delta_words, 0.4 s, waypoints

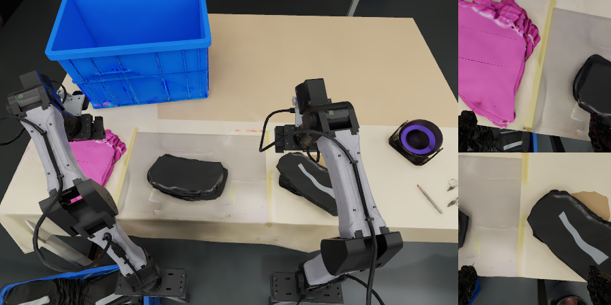R 185 632 414, -1 93 37, 100 0 1, 92. L -413 653 457, -2 94 33, 99 -2 11, 91. Camera 914, 0 85 52, 100 0 0

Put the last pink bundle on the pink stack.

R away 1 tipaway 0 open 1 L left 1 up 10 near 1 tipaway 2 tipleft 1 open 1
